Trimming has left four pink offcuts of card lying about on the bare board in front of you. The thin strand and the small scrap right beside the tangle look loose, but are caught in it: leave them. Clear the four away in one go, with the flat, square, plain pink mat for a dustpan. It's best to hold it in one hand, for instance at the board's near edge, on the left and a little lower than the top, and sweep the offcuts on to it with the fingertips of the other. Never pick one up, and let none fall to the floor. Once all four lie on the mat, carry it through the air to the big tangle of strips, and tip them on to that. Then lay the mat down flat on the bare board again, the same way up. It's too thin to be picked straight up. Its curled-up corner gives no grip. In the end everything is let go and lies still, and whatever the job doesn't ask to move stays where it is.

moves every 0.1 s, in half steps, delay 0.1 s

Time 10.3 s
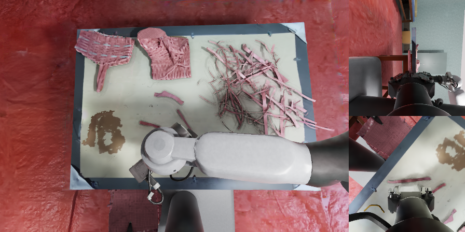C582 R484674241492600494435499576068e579581239 L452679180499513599500401513004e438580109

R502504499 L499496503
R502504499
R504504499
R504504499
R502504499
R499502498
R497500497
R487500488
R477500478
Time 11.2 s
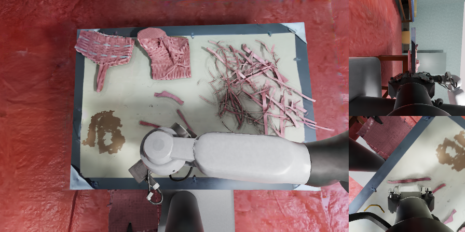C582 R484674241493600495435499576068e577582238 L452679180499512599500401512004e438580109

R463500462498496501500
R457500456498490501500
R454500455499486503500
R457500458500486500500
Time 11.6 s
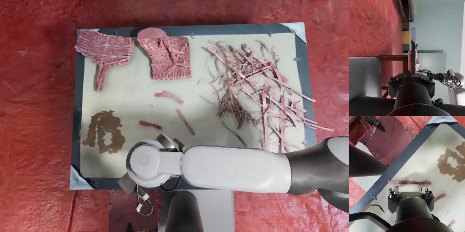C582 R477674234493600494431500573068e572588235 L452679180499512599500401512004e438580109

R461500457500484500500
R461500457500482500500
R466502457501480497500
R465502455501478497500
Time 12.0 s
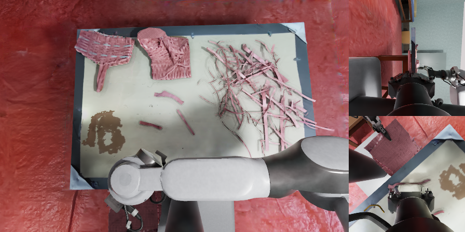C582 R468674225494600493423500564068e563590235 L452679180499512599500401512004e438580109

R467500456499476503500
R472500457495476504500
R474500452491476505500
R473500448489476506500
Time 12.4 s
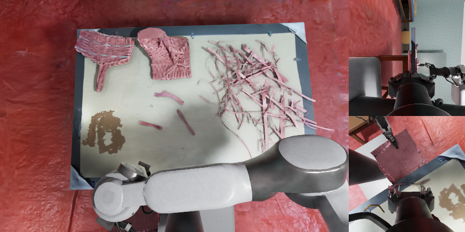C582 R462673216494599490413499549068e556591236 L452679180499512599500401512004e438580109

R475502447487482505500
R477502447485486505500
R478500450485494505500
R481500454485500505500e495506493
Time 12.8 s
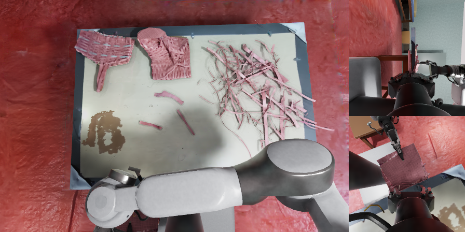C582 R457674205491598480407500538068e553592234 L452679180499512599500401512004e438580109

R491480482484500508500e510490511
R504460518486498507500
R514468576499498503500
R520486603508494499500
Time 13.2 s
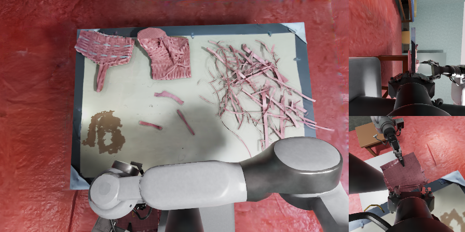C582 R456669204488594470407500537068e555590236 L452679180499512599500401512004e438580109

R525494618511494496495e511442555
R529494621511494496495e508434557
R531496627513494495494
R532498625513494495500
